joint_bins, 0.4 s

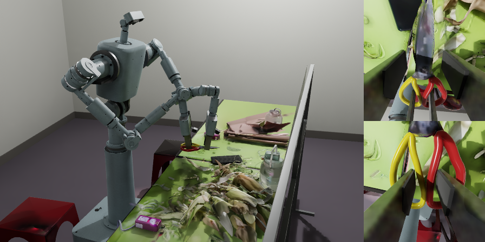R joints 140 -105 -120 -85 6 118 21, 399 -19 106, 14 4 -99, 26 -97 0, 30. L joints -142 -111 141 -65 -28 108 -77, 492 6 111, -13 -4 -99, 31 -95 -1, 51. Camera 966 -1674 887, -32 88 -34, 94 34 0

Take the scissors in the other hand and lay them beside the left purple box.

128 130 128 126 130 127 126 55 126 133 135 129 120 122 124 51
